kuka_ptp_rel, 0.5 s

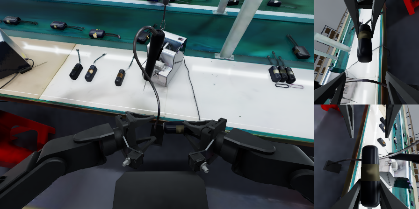R joints 0 42 41 -136 20 32 30, 358 -60 159, 56 67 -48, 63 2 77, 27. L joints -1 -40 -37 128 -23 -31 -5, 360 40 152, 41 -86 -32, -64 -2 -77, 66. Torso joints 40. Base. Camera 221 25 533, 50 0 -87, 0 -100 0

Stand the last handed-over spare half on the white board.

R: PTP_REL {A1 0.00, A2 0.00, A3 0.03, A4 -0.37, A5 0.01, A6 -0.03, A7 0.00}
R: GRIP(13.6)
L: PTP_REL {A1 0.39, A2 0.00, A3 -0.14, A4 0.45, A5 -0.15, A6 0.00, A7 0.00}
L: GRIP(66.2)
